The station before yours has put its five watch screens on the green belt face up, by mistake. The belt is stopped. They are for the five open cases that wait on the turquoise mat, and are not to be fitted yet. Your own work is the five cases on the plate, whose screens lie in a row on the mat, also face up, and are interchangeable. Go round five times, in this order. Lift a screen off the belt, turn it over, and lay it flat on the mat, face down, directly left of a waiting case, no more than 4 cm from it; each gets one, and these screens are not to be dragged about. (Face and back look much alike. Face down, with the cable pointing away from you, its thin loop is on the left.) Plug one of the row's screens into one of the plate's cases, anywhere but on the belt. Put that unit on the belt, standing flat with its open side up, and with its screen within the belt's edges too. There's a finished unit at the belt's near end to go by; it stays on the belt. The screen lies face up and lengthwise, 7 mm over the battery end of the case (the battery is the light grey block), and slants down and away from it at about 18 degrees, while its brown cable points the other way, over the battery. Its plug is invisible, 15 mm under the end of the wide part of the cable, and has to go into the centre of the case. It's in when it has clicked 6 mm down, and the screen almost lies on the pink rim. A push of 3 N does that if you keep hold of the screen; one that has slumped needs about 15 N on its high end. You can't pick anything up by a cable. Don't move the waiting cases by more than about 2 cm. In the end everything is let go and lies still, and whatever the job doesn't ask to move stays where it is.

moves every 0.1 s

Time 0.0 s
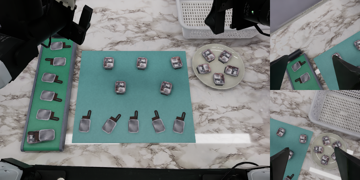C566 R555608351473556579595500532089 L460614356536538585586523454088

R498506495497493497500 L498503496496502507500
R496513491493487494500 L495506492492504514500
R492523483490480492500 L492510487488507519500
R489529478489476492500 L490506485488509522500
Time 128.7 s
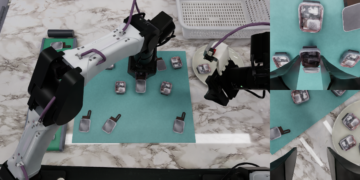C566 R556652318448577535558502582059 L506668339501597524600501492038

L490452495496527502490
L473467485493528504490
L462472481493529504490
L468477485496523502490
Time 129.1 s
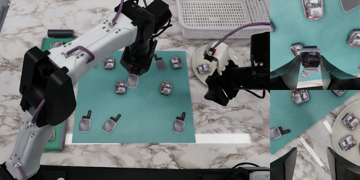C566 R556652318448578535558502582059 L499658337503598519595503468038

L466485484497523501490
L467494485497524500490
L473503485496521500490
L471501489497522499490
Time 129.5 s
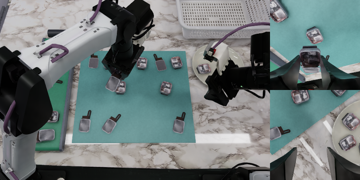C566 R556652318448578535558502582059 L487656332503599515587505451038

L472499492499524497490
L477500492499521497490
L474498491500522497490
L473499491500524496490
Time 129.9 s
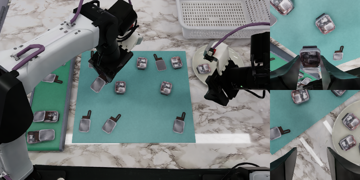C566 R556652318448577535558502582059 L477655329506599512576504435038

L477501491499521496490
L473501490499522496490
L472500491500524496490
L477503489499522497490
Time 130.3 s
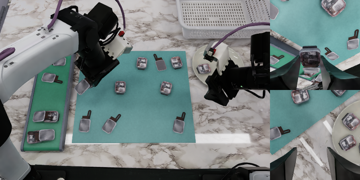C566 R556652318448577535558502582059 L466655326509599510563502423038

L474501489499523496490
L473502489499525496490
L477504489498521496490
L473503488498523496490
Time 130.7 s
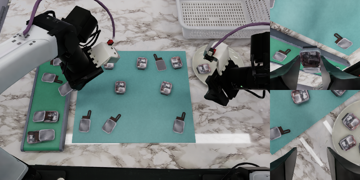C566 R556652318448577535558502582059 L456655323512599508548501412038

L473503487499525495490
L477504486498522496490
L474504485498523496490
L473505486498526495490
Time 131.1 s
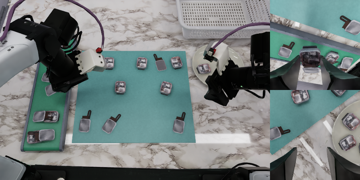C566 R556652318448577535558502582059 L446655320515599507531502405038

L477507485497522495490
L477513484497523495490
L482518485497524495490
L485521485497523495490
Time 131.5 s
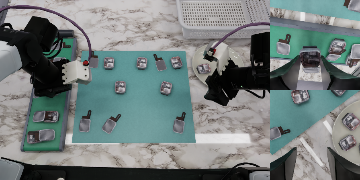C566 R556652318448577535558502582059 L436657316517599502513500401038

L491523491498517495490
L500521497499512495490
L505520500499507495490
L506519500499504495490
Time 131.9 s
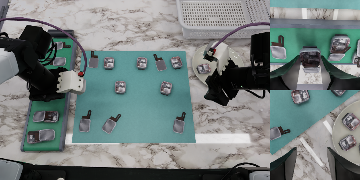C566 R556652318448577535558502582059 L434662315517598501502500400038

L505516499498502496490
L505517498497502496490
L506516498497501496490
L506518497496501496490
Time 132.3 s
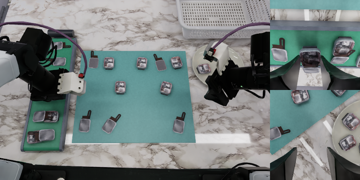C566 R556652318448577535558502582059 L433664316518598503501502400038

L506519495495501496490
L506519495495501496490
L506516495495500496490
L506514495495500496490
